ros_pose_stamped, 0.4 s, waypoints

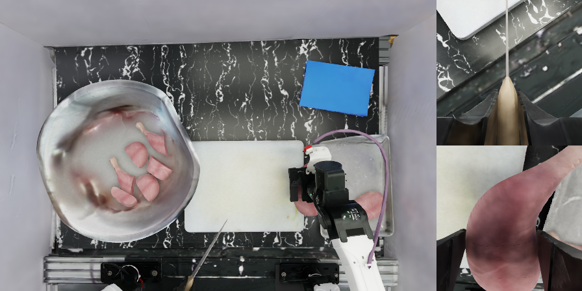R 321 -263 86, 26 2 -97, 14 -99 2, 78. L 26 92 105, 65 -42 -64, -54 -84 0, 20. Camera 455 0 852, -2 1 -100, 0 -100 -1
right_pose: {position: {x: 0.3208, y: -0.2631, z: 0.0857}, orientation: {x: 0.989, y: 0.072, z: 0.130, w: 0.002}}
right_gripper: {position: 0.0782}
left_pose: {position: {x: 0.0261, y: 0.0917, z: 0.1051}, orientation: {x: 0.868, y: -0.256, z: 0.410, w: 0.119}}
left_gripper: {position: 0.0200}

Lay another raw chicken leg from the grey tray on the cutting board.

right_pose: {position: {x: 0.3074, y: -0.1922, z: 0.1047}, orientation: {x: 0.922, y: 0.349, z: 0.153, w: -0.059}}
right_gripper: {position: 0.0377}
left_pose: {position: {x: 0.0262, y: 0.0919, z: 0.1049}, orientation: {x: 0.868, y: -0.255, z: 0.409, w: 0.118}}
left_gripper: {position: 0.0000}
